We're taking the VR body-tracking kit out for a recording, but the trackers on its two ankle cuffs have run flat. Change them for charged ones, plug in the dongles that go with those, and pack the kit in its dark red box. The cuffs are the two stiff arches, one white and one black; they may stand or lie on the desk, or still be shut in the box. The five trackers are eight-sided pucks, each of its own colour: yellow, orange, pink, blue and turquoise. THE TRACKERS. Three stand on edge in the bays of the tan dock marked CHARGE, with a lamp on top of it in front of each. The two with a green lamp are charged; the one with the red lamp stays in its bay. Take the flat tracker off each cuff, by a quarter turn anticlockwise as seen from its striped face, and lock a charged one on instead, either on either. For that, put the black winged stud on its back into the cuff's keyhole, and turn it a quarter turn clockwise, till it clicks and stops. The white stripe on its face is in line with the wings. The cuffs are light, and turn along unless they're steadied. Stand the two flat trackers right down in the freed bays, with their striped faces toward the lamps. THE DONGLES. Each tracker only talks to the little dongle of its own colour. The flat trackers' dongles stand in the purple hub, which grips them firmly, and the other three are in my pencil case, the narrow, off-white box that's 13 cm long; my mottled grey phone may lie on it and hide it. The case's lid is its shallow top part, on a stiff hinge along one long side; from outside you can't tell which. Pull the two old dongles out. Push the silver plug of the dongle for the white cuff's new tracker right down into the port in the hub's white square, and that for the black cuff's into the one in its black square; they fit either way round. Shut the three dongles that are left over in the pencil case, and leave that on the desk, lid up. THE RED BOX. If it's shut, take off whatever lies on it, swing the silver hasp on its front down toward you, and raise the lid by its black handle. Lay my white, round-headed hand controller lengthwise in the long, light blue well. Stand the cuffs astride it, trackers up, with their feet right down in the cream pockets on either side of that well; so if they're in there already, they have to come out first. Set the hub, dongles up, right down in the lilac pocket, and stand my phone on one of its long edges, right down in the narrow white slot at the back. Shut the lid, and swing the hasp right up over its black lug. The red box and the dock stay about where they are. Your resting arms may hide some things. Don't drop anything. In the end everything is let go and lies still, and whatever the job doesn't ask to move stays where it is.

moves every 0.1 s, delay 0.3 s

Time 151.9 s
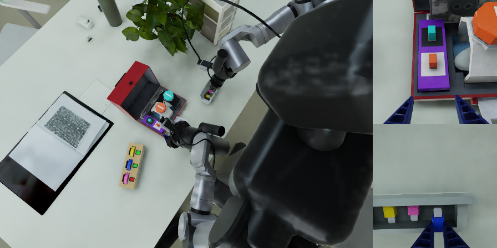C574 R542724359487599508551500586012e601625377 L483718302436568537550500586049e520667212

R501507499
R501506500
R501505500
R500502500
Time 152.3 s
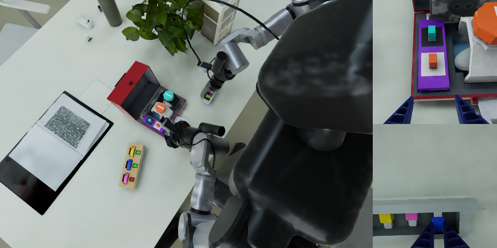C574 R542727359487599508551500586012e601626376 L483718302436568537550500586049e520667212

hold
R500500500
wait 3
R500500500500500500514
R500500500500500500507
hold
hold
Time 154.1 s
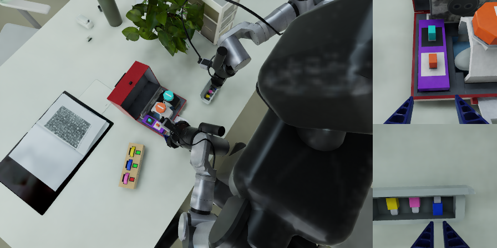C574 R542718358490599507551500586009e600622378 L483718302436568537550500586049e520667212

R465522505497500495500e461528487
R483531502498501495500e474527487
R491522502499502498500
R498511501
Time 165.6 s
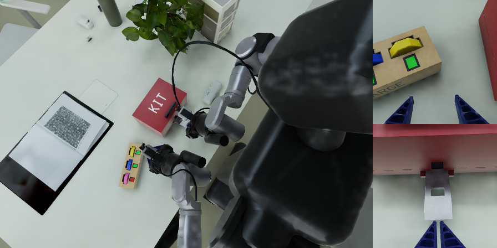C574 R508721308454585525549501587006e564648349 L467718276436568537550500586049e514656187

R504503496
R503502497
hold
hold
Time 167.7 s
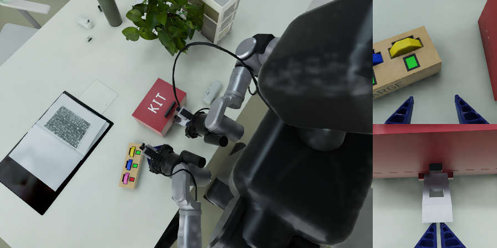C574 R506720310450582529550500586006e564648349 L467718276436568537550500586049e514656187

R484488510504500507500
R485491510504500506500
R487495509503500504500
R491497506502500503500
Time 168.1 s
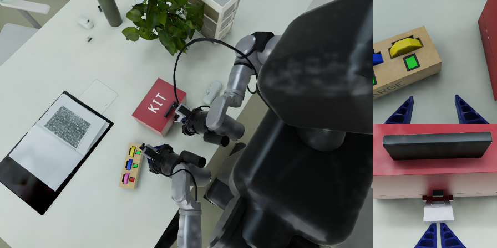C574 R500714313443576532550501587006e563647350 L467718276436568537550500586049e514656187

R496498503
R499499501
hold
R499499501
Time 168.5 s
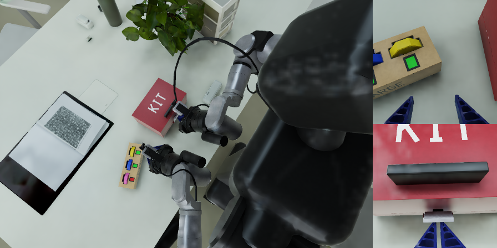C574 R497713315440573534550501587006e562646350 L467718276436568537550500586049e514656187

R499499501
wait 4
R499500501
R498500501
R497500502
R496500502
R497499502
hold
hold
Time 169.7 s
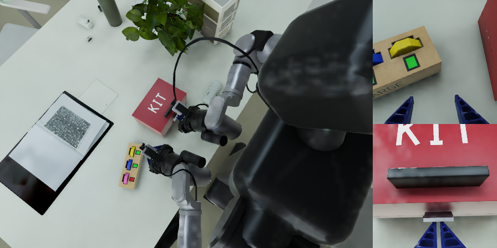C574 R496713316440572534549501587006e562646350 L467718276436568537550500586049e514656187

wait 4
R500500500
hold
hold
hold
R505495497497500494500
R509489495493500488500
R509472492491501487540
R511460492491501487540
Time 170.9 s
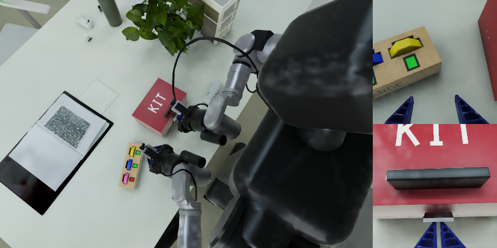C574 R496713316442574533549500587006e561645350 L467718276436568537550500586049e514656187

R504465494495500494539
R499476498499500499519
R502491498499500499507e492487504
R500498497e494490504
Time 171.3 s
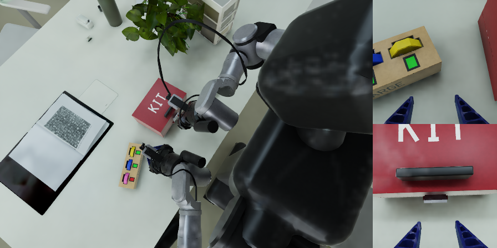C574 R500702314456586525550500586046e558640353 L467718276436568537550500586049e514656187

R502502499
R503502498
R503502498
R503502498
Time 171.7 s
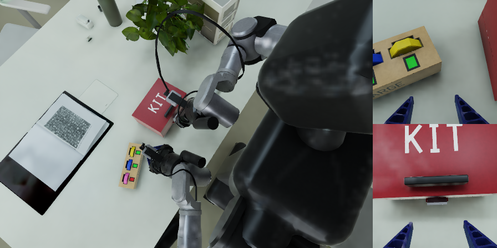C574 R500697314457587525551501586058e555636355 L467718276436568537550500586049e514656187

R502502499
R501501499
hold
hold
hold
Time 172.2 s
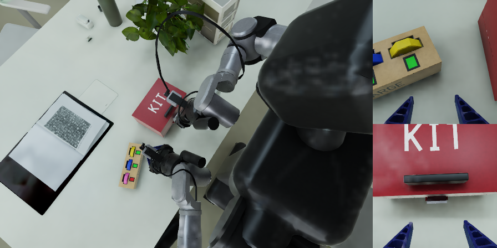C574 R500698313457587525551501586058e555636355 L467718276436568537550500586049e514656187

hold
hold
hold
hold
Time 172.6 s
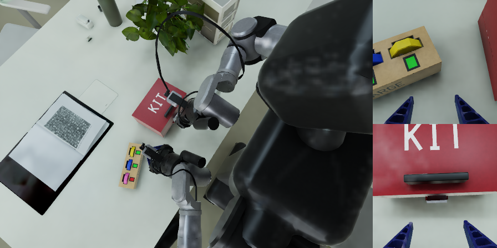C574 R500698313457587524550501586058e555636355 L467718276436568537550500586049e514656187

hold
hold
hold
hold
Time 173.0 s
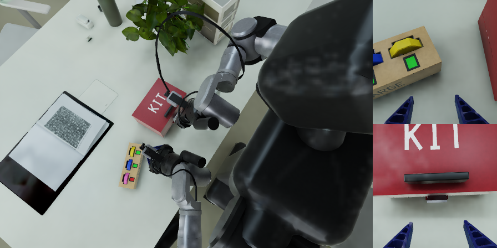C574 R500698313457587524550501586058e555636354 L467718276436568537550500586049e514656187

hold
hold
hold
hold
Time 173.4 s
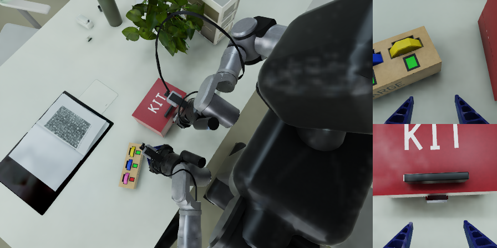C574 R500698313457587524550501586058e555636354 L467718276436568537550500586049e514656187

done
